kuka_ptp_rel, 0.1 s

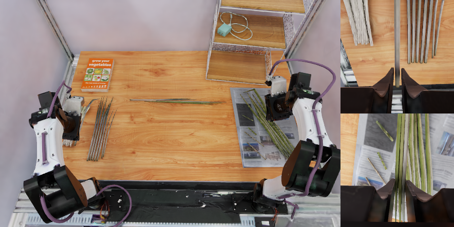R joints -16 84 66 -50 -16 -27, 309 -367 123, 44 14 -88, 27 -96 -2, 13. L joints 24 69 55 -57 8 29, 214 394 120, 35 1 -94, -10 -99 -5, 6. Camera -168 8 960, 50 2 -86, 2 -100 -2

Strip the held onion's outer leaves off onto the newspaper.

R: PTP_REL {A1 -1.11, A2 -1.52, A3 -2.73, A4 1.56, A5 -0.51, A6 -1.25}
R: GRIP(10.8)
L: PTP_REL {A1 -0.14, A2 0.26, A3 -1.80, A4 1.69, A5 -0.02, A6 0.06}
L: GRIP(3.6)
